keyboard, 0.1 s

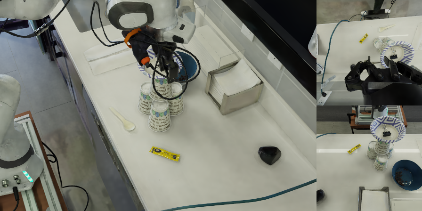R 39 851 829, 10 100 1, -38 3 92, 50. Camera 1158, 1 77 64, 100 -2 0

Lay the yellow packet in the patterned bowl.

> f8 s12 e2
